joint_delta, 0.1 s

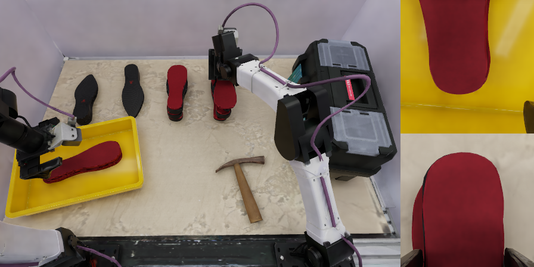R joints 23 141 120 -20 19 14, 600 -98 77, 77 -2 -64, -1 -100 2, 58. L joints 24 89 67 -67 10 95, 247 422 103, 6 -16 -99, -94 -33 0, 89. Camera 0 -7 694, 49 -1 -87, -1 -100 0

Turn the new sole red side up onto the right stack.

R501507496518505504460 L500500500500500500501
